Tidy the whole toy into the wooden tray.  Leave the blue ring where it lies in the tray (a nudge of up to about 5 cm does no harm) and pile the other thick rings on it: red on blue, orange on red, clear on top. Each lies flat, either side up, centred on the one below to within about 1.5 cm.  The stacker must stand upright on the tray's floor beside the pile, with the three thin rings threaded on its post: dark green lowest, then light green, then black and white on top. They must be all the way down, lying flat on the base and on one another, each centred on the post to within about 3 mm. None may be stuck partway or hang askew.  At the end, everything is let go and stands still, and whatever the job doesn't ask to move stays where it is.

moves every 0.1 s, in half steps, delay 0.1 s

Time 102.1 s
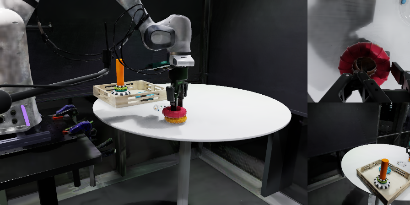C516 R522580510498600498554503584049e430442502

R515512506
R511512505
R508508501
R506504501
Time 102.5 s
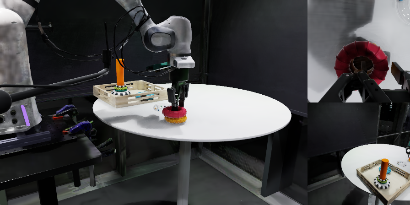C516 R524581511499600499554501584049e431442502

hold
hold
hold
hold
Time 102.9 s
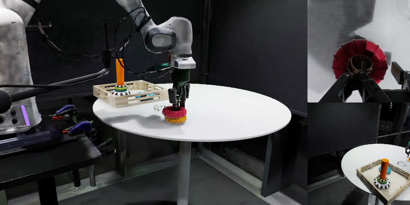C516 R525582511500600500554500584049e432443502

R496498500
R496498500
R496498500
R496498498
R496498498
R496498500
R496498500
R496498498
R496498498
R496498500
R496498500
R496498498500500500460
R496498498500500500460
R496498500500500500460
